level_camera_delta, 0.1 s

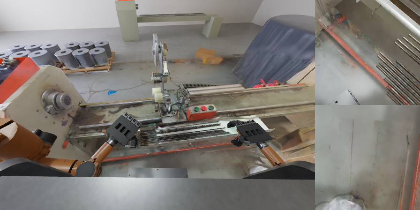R 565 748 336, 0 100 0, -51 0 -86, 98, tips -95 -62 159, -138 -164 147, -115 -186 147, -38 -91 42, -19 -109 34. L -148 653 319, -2 99 17, -5 -17 98, 31, tips -96 79 144, -90 108 147, -66 125 146, -37 90 43, -18 109 35. Base. Head 0 50. Camera 853, 0 76 65, 100 0 0

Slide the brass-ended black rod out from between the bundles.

R486499496500500500499t500501500i500500500m500500500r500500500l500500500 L493506500496500500499i500500500m500500500r500500500l500500500 B500500500 E500499
